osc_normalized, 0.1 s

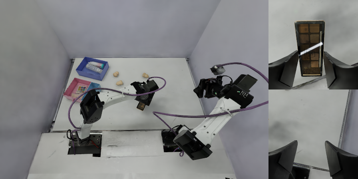R 209 -391 300, 80 16 -57, 20 -98 1, 61. L 235 -88 97, 37 -22 -90, -48 -88 2, 52. Camera -125 2 855, 52 -3 -86, -3 -100 2

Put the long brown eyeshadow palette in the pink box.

[0.000, 0.000, 0.000, 0.000, 0.000, 0.000, -0.42, 0.025, 0.085, 0.024, -0.004, -0.004, 0.012, 0.74]
